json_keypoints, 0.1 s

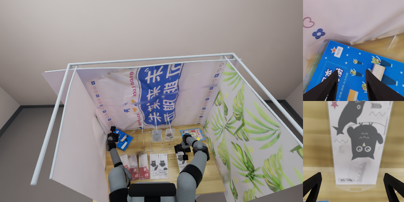R 411 -265 41, -1 0 -100, -6 100 0, 89. L 576 341 106, 76 -15 -64, -19 -98 0, 38. Camera -117 -12 1316, 68 0 -74, -2 -100 -3
{"right": {"points": [412.1, -265.4, 160.9, 414.7, -319.5, 40.7, 408.2, -210.6, 41.1]}, "left": {"points": [485.7, 358.8, 182.6, 570.9, 312.7, 105.9, 581.9, 369.9, 105.9]}}

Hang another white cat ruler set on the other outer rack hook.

{"right": {"points": [412.1, -264.1, 158.9, 414.8, -318.8, 38.8, 407.7, -209.0, 39.0]}, "left": {"points": [485.8, 358.9, 182.6, 570.8, 312.5, 105.9, 582.0, 370.1, 105.9]}}
